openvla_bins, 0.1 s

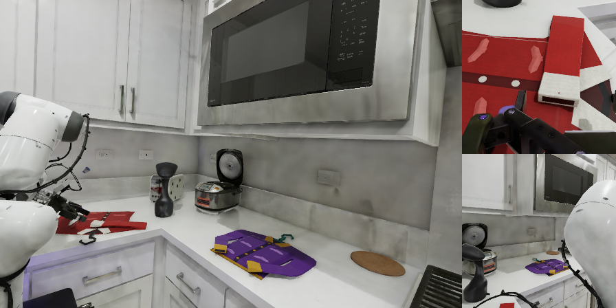R -670 294 1045, 76 52 39, 43 6 -90, 87. Camera 440, 7 -100 -4

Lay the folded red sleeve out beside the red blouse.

133 132 130 129 129 126 255
